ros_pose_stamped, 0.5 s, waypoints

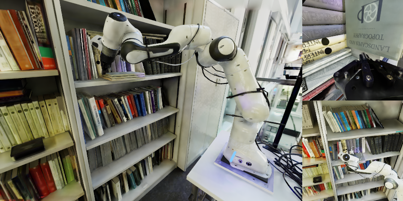R 691 429 484, 70 -8 -71, -71 7 -70, 0. Camera -45 784 567, 65 -69 -32, -72 -69 2
pose: {position: {x: 0.6913, y: 0.4290, z: 0.4836}, orientation: {x: -0.619, y: 0.687, z: -0.285, w: 0.251}}
gripper: {position: 0.0000}

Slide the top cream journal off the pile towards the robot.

pose: {position: {x: 0.6895, y: 0.4135, z: 0.4836}, orientation: {x: -0.616, y: 0.688, z: -0.286, w: 0.255}}
